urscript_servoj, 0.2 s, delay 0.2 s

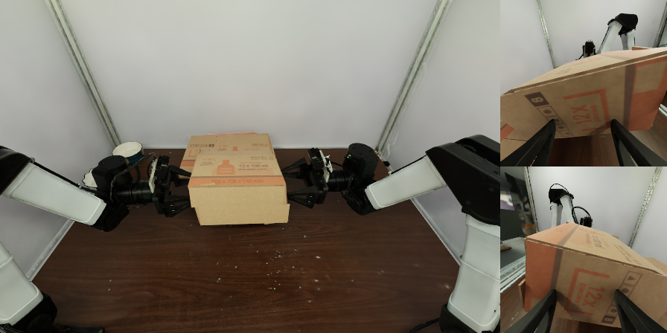R joints 23 111 49 64 -74 -4, 310 -96 177, -12 99 0, 99 12 10, 75. L joints -19 99 32 65 63 7, 297 139 167, 15 -99 -1, -99 -15 -8, 74. Camera -113 -14 582, 77 2 -64, 2 -100 0
servoj([0.3964, 1.9452, 0.8589, 1.1115, -1.2979, -0.0692]) # right
rq_move(55) # right
servoj([-0.3293, 1.7363, 0.5632, 1.1273, 1.0938, 0.1277]) # left
rq_move(56) # left

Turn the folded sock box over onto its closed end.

servoj([0.4361, 1.9542, 0.8612, 1.0990, -1.2319, -1.0701]) # right
rq_move(53) # right
servoj([-0.3798, 1.7579, 0.5851, 1.1585, 1.0762, 1.1182]) # left
rq_move(53) # left
